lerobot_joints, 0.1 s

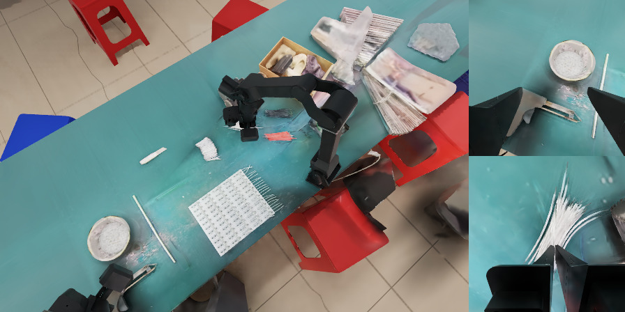R joints -5 108 67 -48 1 -44, 327 -344 18, 1 -1 -100, 62 -78 1, 0. L joints 1 79 60 -35 1 0, 361 314 162, 59 0 -81, 1 -100 1, 86. Camera 150 3 785, 18 -27 -95, -84 -55 -1
{"right_j1.pos": -5.4, "right_j2.pos": 108.3, "right_j3.pos": 67.4, "right_j4.pos": -48.4, "right_j5.pos": 0.6, "right_j6.pos": -44.0, "right_grip.pos": 0, "left_j1.pos": 0.8, "left_j2.pos": 78.7, "left_j3.pos": 59.9, "left_j4.pos": -35.0, "left_j5.pos": 0.6, "left_j6.pos": 0.1, "left_grip.pos": 100}

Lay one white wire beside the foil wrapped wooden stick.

{"right_j1.pos": -4.9, "right_j2.pos": 106.7, "right_j3.pos": 70.8, "right_j4.pos": -53.9, "right_j5.pos": 0.4, "right_j6.pos": -43.7, "right_grip.pos": 0, "left_j1.pos": 0.8, "left_j2.pos": 78.7, "left_j3.pos": 59.9, "left_j4.pos": -35.0, "left_j5.pos": 0.6, "left_j6.pos": 0.1, "left_grip.pos": 100}
